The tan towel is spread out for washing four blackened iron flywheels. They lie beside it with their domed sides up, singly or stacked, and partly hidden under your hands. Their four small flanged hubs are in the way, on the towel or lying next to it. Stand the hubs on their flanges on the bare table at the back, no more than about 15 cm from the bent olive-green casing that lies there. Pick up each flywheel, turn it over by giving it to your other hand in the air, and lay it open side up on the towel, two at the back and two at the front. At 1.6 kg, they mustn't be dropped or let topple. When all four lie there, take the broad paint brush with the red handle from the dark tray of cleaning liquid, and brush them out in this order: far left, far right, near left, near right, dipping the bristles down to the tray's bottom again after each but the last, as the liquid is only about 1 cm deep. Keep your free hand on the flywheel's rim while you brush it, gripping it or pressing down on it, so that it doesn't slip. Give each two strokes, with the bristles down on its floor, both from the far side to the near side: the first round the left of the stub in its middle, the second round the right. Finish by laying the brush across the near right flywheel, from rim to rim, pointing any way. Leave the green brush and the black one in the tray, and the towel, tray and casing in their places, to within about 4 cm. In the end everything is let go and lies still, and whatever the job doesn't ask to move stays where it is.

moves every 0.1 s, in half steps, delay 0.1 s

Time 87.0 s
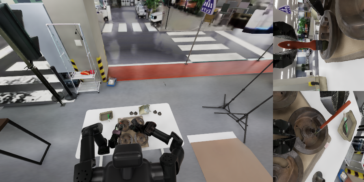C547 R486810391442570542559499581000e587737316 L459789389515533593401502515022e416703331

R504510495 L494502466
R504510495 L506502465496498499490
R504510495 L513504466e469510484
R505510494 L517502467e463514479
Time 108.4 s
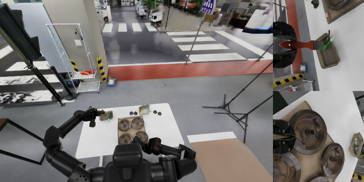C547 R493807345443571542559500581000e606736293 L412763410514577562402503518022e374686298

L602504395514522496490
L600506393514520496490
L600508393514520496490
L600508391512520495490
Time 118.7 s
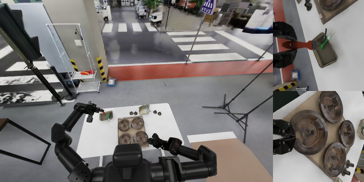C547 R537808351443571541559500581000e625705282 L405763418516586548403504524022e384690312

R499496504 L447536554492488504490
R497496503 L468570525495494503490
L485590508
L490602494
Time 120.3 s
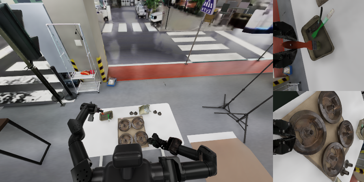C547 R536807352443571542559500581000e625705282 L396782427511589544402503518022e398696324

L509386502
L536418486507508498490
L561450471510514498490
L590484445508520496490
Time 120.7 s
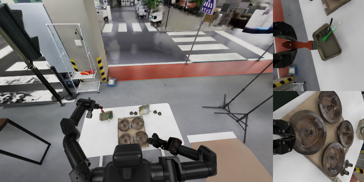C547 R536807352443571542559500581000e625705282 L400764425513588546402503521022e392689319

L612494435511524493490e438534440
L619504427512526495490e447540442
L623504425511524493490
L624504427511526493490
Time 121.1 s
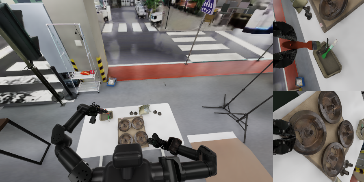C547 R536807352443571542559500581000e625705282 L421763412523583550407504536022e380693308

L620504426512526495490
L618504424511524496490
L620504423511524496490
L620502426512526495490
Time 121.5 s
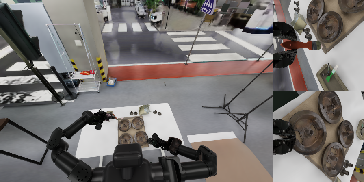C547 R536807352443571542559500581000e625705282 L446763398534578552414503552022e376697301

L618506424511526493490
L617506426511524496490
L617506423511524496490e511536509
L621506421509526495490e518542515
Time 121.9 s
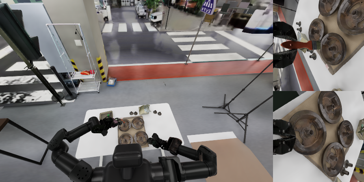C547 R536807352443571542559500581000e625705282 L469763383546572552425500566022e376701301

L622506423511524493490
L620518426508518494490
L618534422504514495490
L600548430501508498490
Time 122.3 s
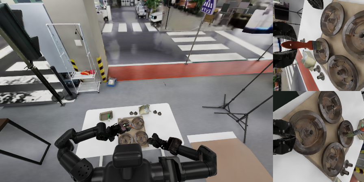C547 R536807352443571542559500581000e625705282 L492765369555566551434497575022e381709305

L588550438
L559540458
L540526471
L516512490
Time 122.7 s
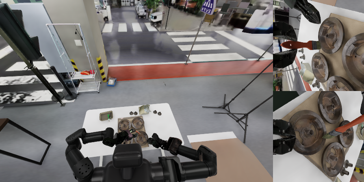C547 R536807352443571542559500581000e625705282 L507773359557566549436497577022e390717311

L505506497
hold
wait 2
R502510501 L500520503
R504520501 L499540502
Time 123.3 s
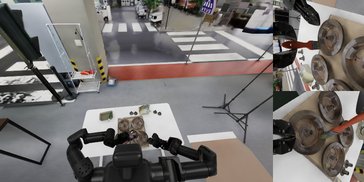C547 R536807352443571542559500581000e624706282 L509774358557566549436497577022e391719311

R507526501 L500566494
R507528498 L501578493499498502490
R504516498 L499564492
R503508497 L502542491
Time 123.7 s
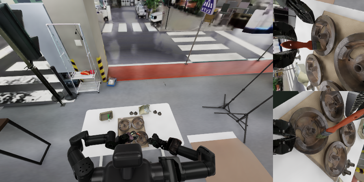C547 R537811353443570542559499581000e624708282 L508786359556566550436496576022e392724309

R504508495 L492518491
R504508495 L483508480497500503490
R505506494 L477506468
R505506494 L481504463
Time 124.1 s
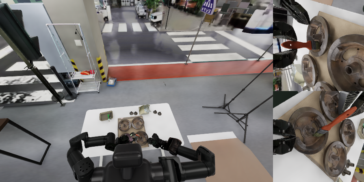C547 R537811353443570542559499581000e624709282 L506789356555567550435496576022e391725307

R505506494 L488504458496502502490
R504506495 L495502456
R504506495 L502504457497500503490
R504506495 L506506455
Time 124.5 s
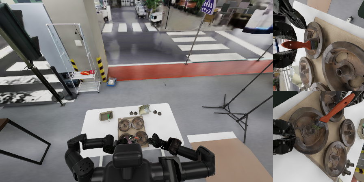C547 R537811353442570542559499581000e624709282 L504789349554568549435496576022e388725305

R504506495 L520504457
R504506495 L528504463496502502490
R504506495 L532500472
R504506495 L531498482e529522512
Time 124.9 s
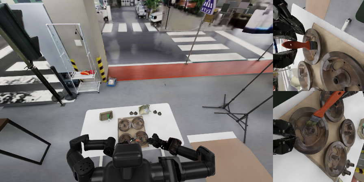C547 R537811353442570542559499581000e624709282 L507790343553569549435496576022e391727305

R504506495 L519482493e518512510
R504504495 L508466499
R504504495 L505436509
R504506495 L507416516
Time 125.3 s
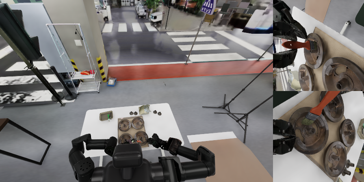C547 R537811353442570542559499581000e624709282 L510786340553571547435498576022e394728308

R504506495 L515434557
R504504495 L521464590
R504504495 L514506592
R504506495 L511528577
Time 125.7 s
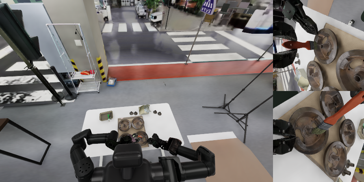C547 R537811353442570542559499581000e624709282 L513777352554570547436497577022e396724313

R503506497 L505556538
R503504497 L501568511e512536486
R503504497 L501558493e509534484
R503506497 L501538493
